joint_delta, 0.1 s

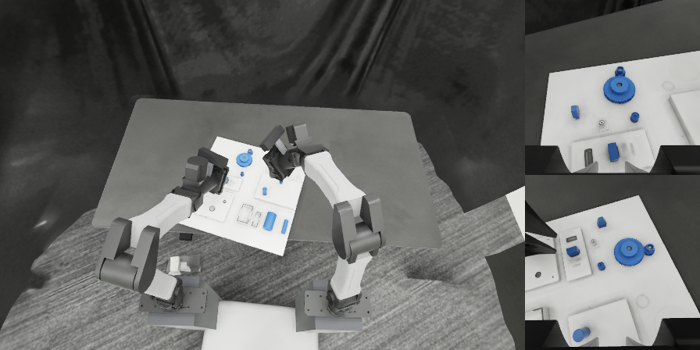R joints 19 108 84 -35 -27 -30, 398 -54 101, 30 59 -75, 85 -53 -8, 30. L joints -14 89 43 9 9 9, 383 134 65, 73 -35 -58, -44 -90 -2, 30. Camera -92 -14 961, 49 0 -87, 2 -100 1

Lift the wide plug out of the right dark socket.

R459572601412354326501 L465476444616410411499
